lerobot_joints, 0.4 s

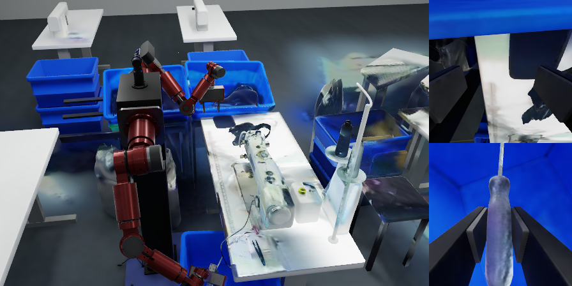R joints 95 -49 78 49 -92 62 -104, 245 -556 -166, 21 50 -84, 90 -44 -4, 24. L joints -128 -117 79 -107 41 137 -67, 373 429 104, -1 -2 -100, 100 2 -1, 78. Camera 116 -1555 1228, 11 82 -56, 99 -14 0
{"right_j1.pos": 94.8, "right_j2.pos": -49.5, "right_j3.pos": 77.6, "right_j4.pos": 49.0, "right_j5.pos": -91.8, "right_j6.pos": 62.1, "right_j7.pos": -103.9, "right_grip.pos": 30, "left_j1.pos": -128.5, "left_j2.pos": -117.0, "left_j3.pos": 78.9, "left_j4.pos": -106.9, "left_j5.pos": 41.2, "left_j6.pos": 136.9, "left_j7.pos": -66.7, "left_grip.pos": 100}

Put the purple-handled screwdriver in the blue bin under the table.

{"right_j1.pos": 105.3, "right_j2.pos": -58.5, "right_j3.pos": 72.1, "right_j4.pos": 29.1, "right_j5.pos": -95.2, "right_j6.pos": 55.6, "right_j7.pos": -115.5, "right_grip.pos": 16, "left_j1.pos": -128.5, "left_j2.pos": -117.0, "left_j3.pos": 78.9, "left_j4.pos": -106.9, "left_j5.pos": 41.2, "left_j6.pos": 136.9, "left_j7.pos": -66.7, "left_grip.pos": 100}
